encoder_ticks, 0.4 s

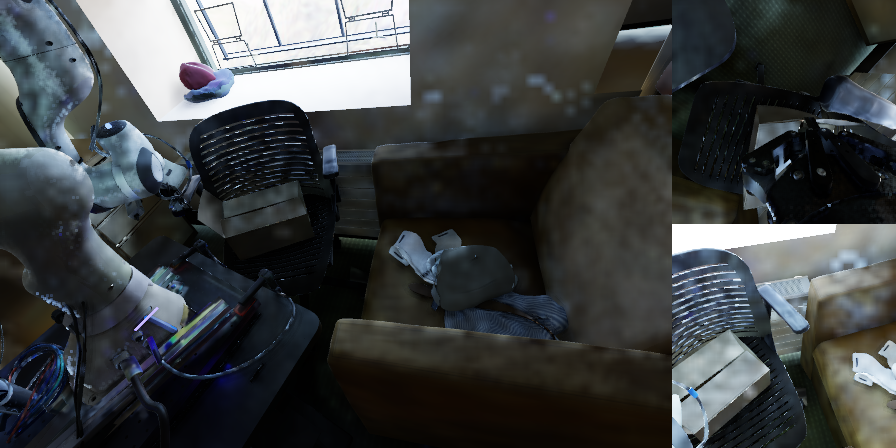R joints 39 31 4 -154 -8 202 78, 299 328 251, 15 26 -95, 47 83 30, 0. Camera 24 -560 797, 51 50 -70, 52 -83 -21
2493,2398,2092,292,1957,4350,2935,0

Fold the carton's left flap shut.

2524,2536,2077,356,1980,4430,2934,0
